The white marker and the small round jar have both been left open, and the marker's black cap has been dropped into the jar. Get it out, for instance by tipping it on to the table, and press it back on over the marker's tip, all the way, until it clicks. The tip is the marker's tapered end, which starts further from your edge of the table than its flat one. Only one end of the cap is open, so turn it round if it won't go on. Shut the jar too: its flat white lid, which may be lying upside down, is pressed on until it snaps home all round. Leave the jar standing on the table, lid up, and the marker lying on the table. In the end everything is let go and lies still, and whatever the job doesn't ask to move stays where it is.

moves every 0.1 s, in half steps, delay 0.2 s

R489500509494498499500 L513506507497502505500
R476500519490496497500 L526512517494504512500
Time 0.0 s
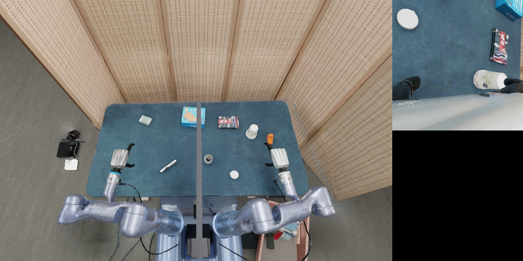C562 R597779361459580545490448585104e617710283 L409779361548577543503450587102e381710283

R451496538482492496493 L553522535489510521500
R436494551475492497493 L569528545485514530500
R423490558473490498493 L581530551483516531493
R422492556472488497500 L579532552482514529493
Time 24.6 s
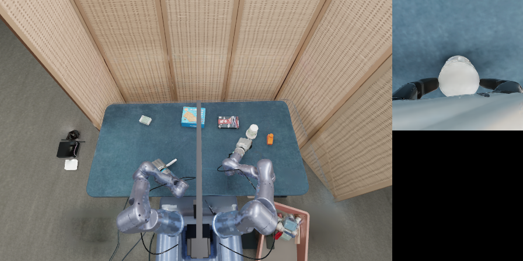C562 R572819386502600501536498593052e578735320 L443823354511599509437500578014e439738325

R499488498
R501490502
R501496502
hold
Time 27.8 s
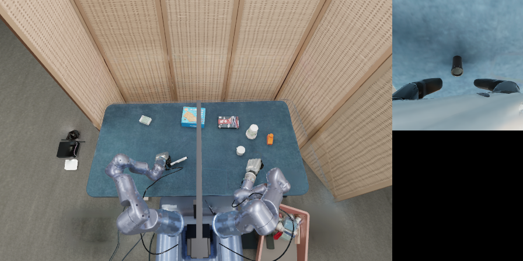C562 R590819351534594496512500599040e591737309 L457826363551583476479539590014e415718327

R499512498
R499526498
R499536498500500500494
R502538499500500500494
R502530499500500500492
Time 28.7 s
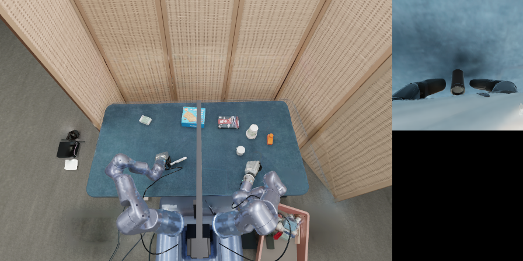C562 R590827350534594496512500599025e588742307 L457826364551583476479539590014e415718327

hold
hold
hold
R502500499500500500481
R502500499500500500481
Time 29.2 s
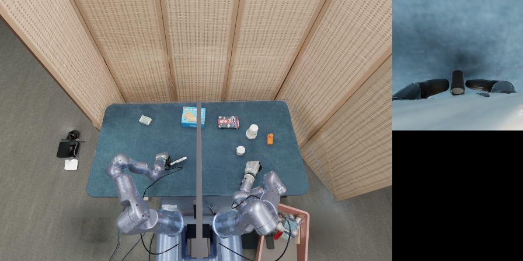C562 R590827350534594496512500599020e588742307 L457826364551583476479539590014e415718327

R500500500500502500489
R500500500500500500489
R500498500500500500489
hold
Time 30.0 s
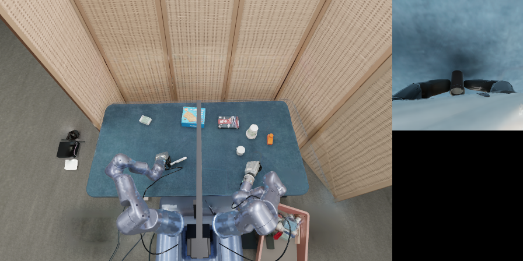C562 R590826350534594495513501599015e589740308 L457826364551583476479539590014e415718327

R457462513492502516490
R420472527489502529490
R394486533484504538490
R378490540483504544490
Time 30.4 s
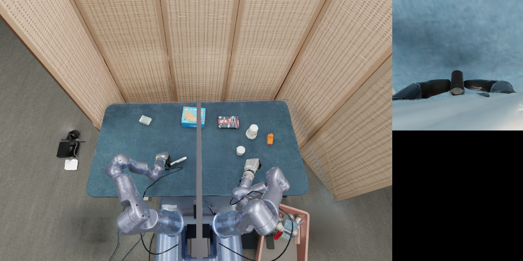C562 R580820352521597487515510598015e590733313 L457826364551583476479539590014e415718327

R380488541483506544490
R381488540483506544490
R381486543483504544490
R385486542484506541490
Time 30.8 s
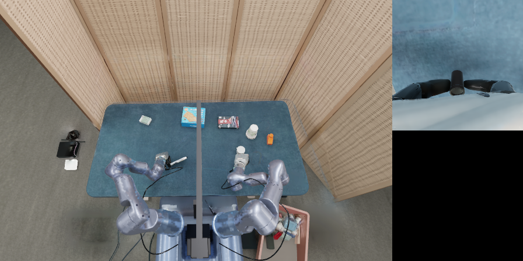C562 R559819358494597475514526596015e589728317 L457826364551583476479539590014e415718327

R384486543484508541490
R382488541482508539490
R383488539483508536490
R383488539483510536490
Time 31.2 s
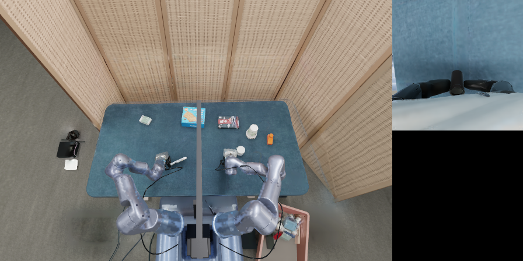C562 R534817365464585462509544590015e583725322 L457826364551583476479539590014e415718327

R382488537482510535490
R382488537482510535490
R382488537483510536490
R385490535482512535490
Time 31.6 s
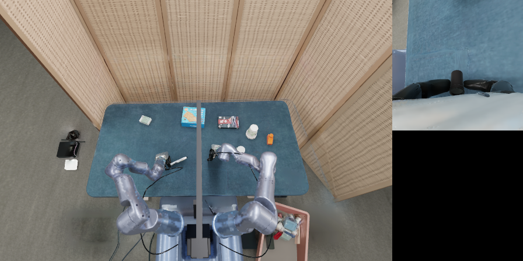C562 R514815371445570454502556583015e573726326 L457826364551583476479539590014e415718327

R389492534482512532490
R421498519490508520490
R455504505498506507490
R483506495
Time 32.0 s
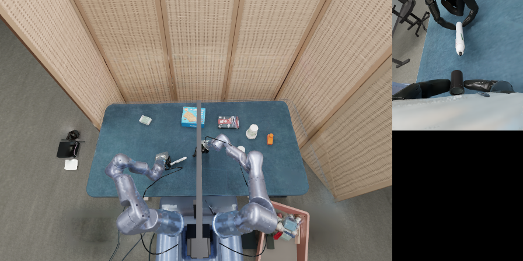C562 R492814376429552452495564576015e561728328 L457826364551583476479539590014e415718327

R492502496
hold
hold
hold
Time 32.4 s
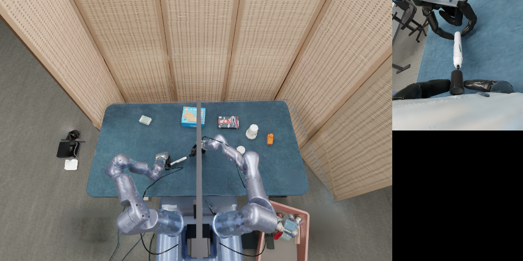C562 R491815376429552452495564576015e558729328 L457826364551583476479539590014e415718327

R498502497497496500490 L504498502
R496502495497492500490 L507498505500500497491
R490500497 L509496505
R489502496 L512494506
R488504494 L512494506
R489504496 L512494506
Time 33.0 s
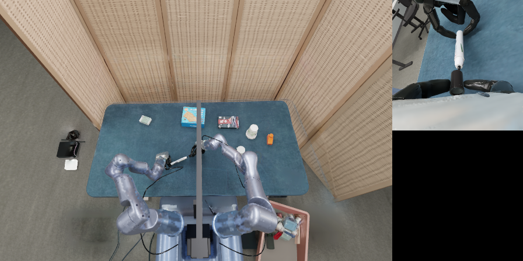C562 R490815375431552450494565576015e556729328 L458826364551582476480539590014e415717327

R491502495 L509496505
R495500494 L505498503
R499500496 L502498503
R499500496 L502498503
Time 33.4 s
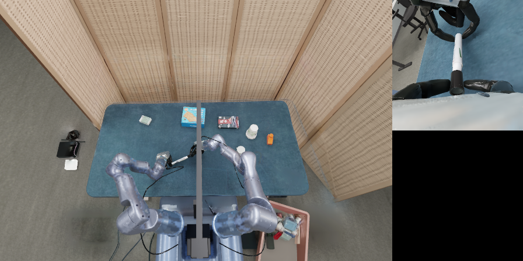C562 R489816375431552450494565576015e555729327 L459825364551582475480539590014e416717327

R499500496 L502498503
R499500496 L502498503
R498500497
hold
R498500497
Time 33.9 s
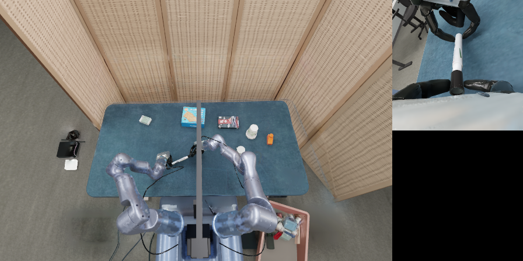C562 R489815375431552449493565576015e555729327 L459825364551582476480539590014e416717327

R498502497
hold
hold
hold
hold
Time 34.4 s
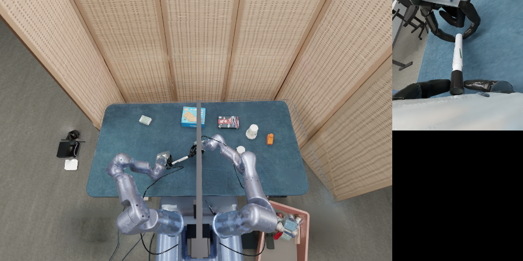C562 R489816375431552449493565576015e554729327 L459825364551582476480539590014e416717328

R495502497 L505498503
R489504496 L511496507
R486504496 L513496507
R483502495 L515494506
R478502492 L519492508
R479502493 L519494508
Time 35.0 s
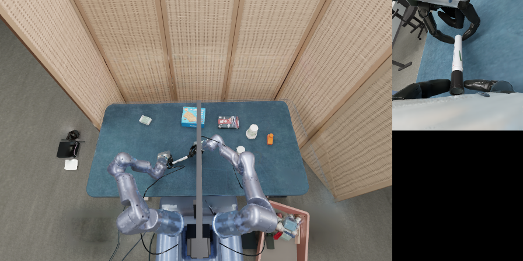C562 R487816374431552450494565576015e553729327 L460825365551583476479539589014e418717328

R478502492 L526492507
R475502491 L531490507
R477500490 L529490505502504496491
R481500489 L531492504502504493491
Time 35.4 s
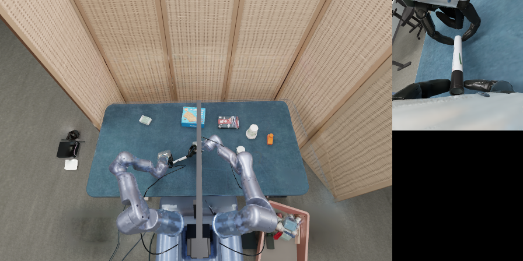C562 R486817375432553450495565576015e551729327 L460825366549584476476539589014e419717329

R481498489 L531492504502506493490
R481498489 L531492504502506493490
R487498490 L526494500502506493490
R495496491 L519496498501504492490
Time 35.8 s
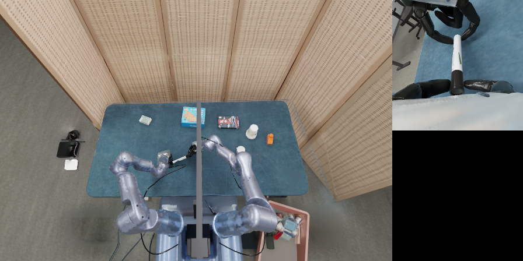C562 R486817375432553450495565576015e550729327 L460825366549584477476538589014e419717329

R501496492 L512498496501504492490
R508494497 L505500496501504494490
R510494500 L499500496
R512494503 L493502495
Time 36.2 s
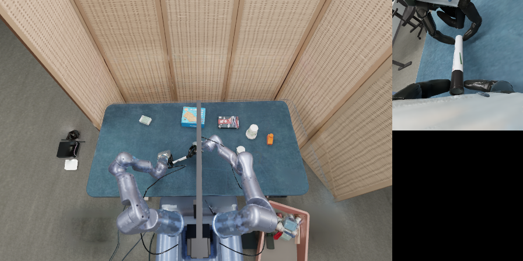C562 R487816374431552449493565576015e552729327 L461825366551583477479538590014e418717328

R508496504e509488505 L493504495
R507500505e504488505 L493504495
R508500507 L492504496
R506498508 L492504496
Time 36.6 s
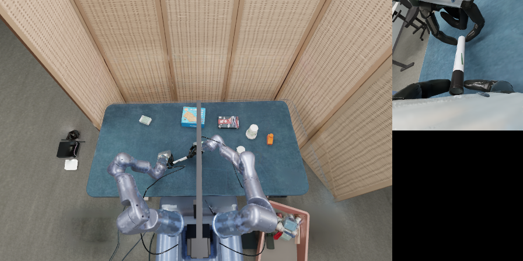C562 R487816373431551449492566575015e554729328 L461825366552582477480538590014e417717328

R507498505 L492504496
R507500505 L492504496
R505500506 L492504496
R505500506 L492502496
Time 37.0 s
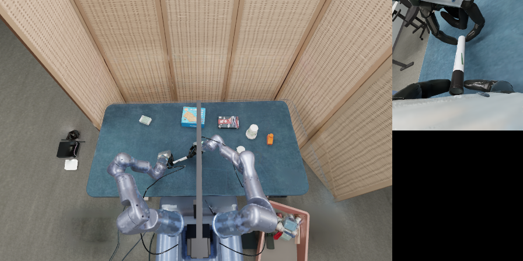C562 R487816373431551449492565575015e554728328 L461825366552582477480538590014e417717328

R504500505 L492502496
R504500505 L493502498
R504500505 L495504497
R505500503 L493504495
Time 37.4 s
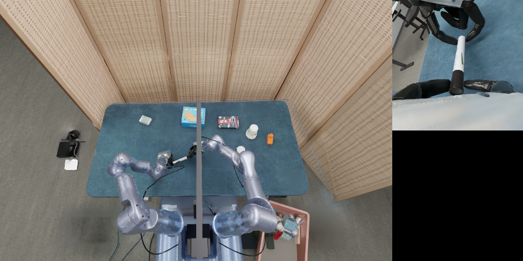C562 R487816374431551449492565575015e554728328 L461824366552582477480538590014e417717328

R505500503 L493502495
R502500503 L493504495
R504500502 L493504495
R504500502 L493504495
R504500502 L493504495
R504500502 L493504495
R504502502 L493504495
R504502502 L493504495
R504502502 L493504495
R501502502 L496502495
R497504500 L500502497
R494504499500500500509 L502500499
R493504498 L504500499
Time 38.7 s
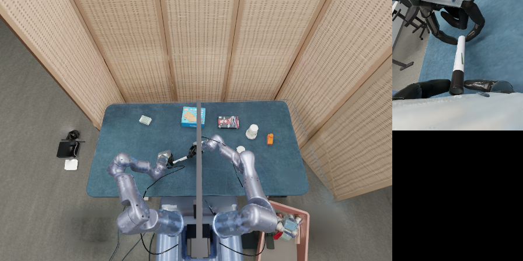C562 R487816374431551449492565575015e554728328 L461824366552582477480538590014e417717328

R495504497500500500525 L506500498
R496502495500500500525 L506500498
R496502495500500500514 L508500497
R492500493 L509500495
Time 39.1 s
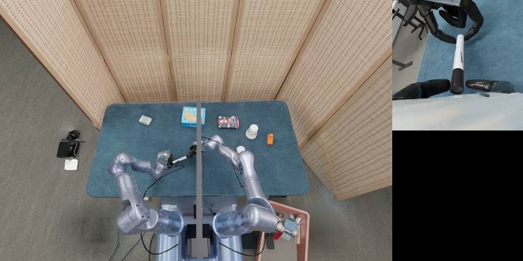C562 R487816374431552450493565576029e553728328 L460824366551583477478538590014e417717328

R491500495 L509500495
R492500496 L508500497
R495500497 L505500496
R508490507
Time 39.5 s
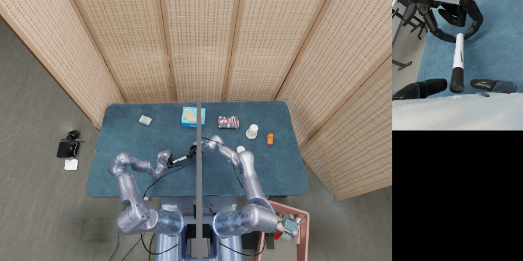C562 R487817374431552449493565576030e554728328 L461824366551583477479538590014e417717328

R521480517
R549464533
R566452539
R571450538 L500502500505498506490
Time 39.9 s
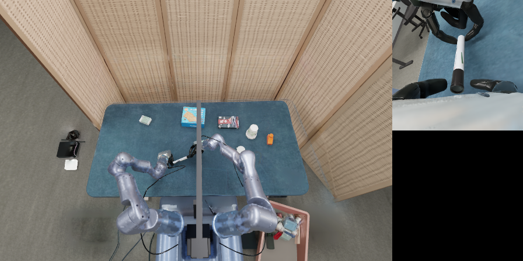C562 R493812377432552448492565576030e557726329 L461824366551583477479538590014e418718328

R562454533 L500504500510498513490
R543468522 L502510499517496525490
R528478516 L498514497522494534490
R515490506 L503514495524494537490
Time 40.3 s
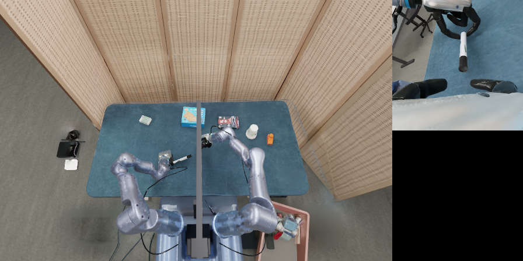C562 R502804383432552449492565576030e563722330 L460825366544588484474530592014e424722329

R507496505 L503514495525494539490
L504514492522496531490
L503516490518496526490
L501514494510498515490
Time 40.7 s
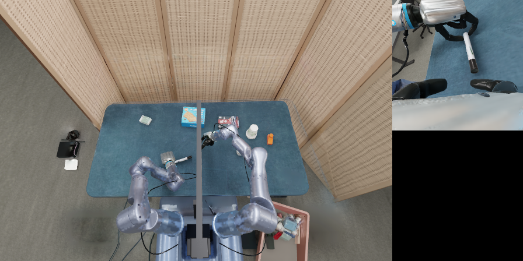C562 R504803384431552449493565576030e564721330 L461828366521598501465507594014e439732328

L503512495
L497506500500500500514
L498500501501500502506
L497498500500500500517
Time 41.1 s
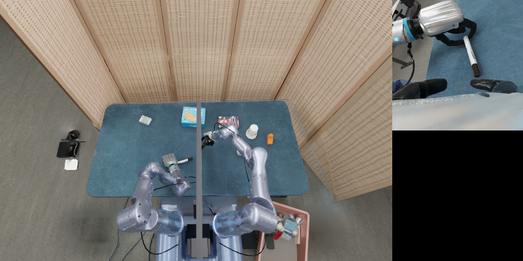C562 R504803384431552449493565576030e564721330 L461829366515599505464500593014e446738325

L497494500500500500514
L497494502501500502513
L495494504501498502507
L497482502500498500505
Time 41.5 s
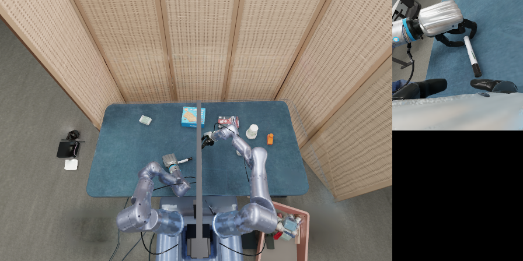C562 R504803384431552449493565576030e564721330 L461829365515599505465500593026e446737326

L498470501
L499452496e502466519
L503442485e503464520
L507440474
